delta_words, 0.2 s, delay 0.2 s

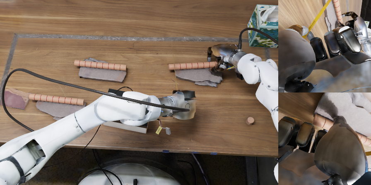R 275 1081 655, -20 98 0, -5 -1 -100, 29, tips -21 -146 240, -20 -184 241, -3 -143 149, 20 -139 146, 38 -145 136. L 138 1029 453, -2 88 48, 97 -10 21, 0, tips -15 155 233, -17 162 232, -4 148 149, 15 150 144, 34 154 132. Camera 1114, 0 90 44, 100 0 0

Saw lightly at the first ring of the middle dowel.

R left 30 up 36 away 1 cw 1 open 19t497508502i498491502 L left 78 up 18 away 2 cw 1t500500500m500500500
